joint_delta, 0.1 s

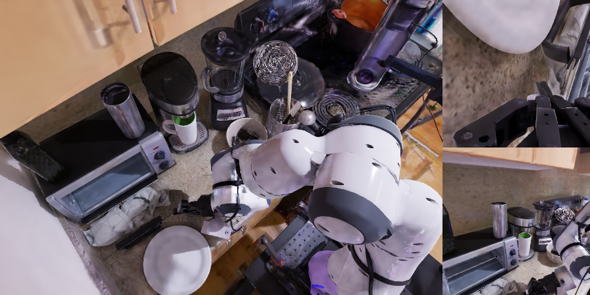R joints 6 18 11 -143 145 140 -83, 493 239 34, 58 61 -54, 36 39 84, 0. Camera 202 303 1006, 33 -32 -89, -70 -72 0

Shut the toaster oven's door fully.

R510530503537508515499500
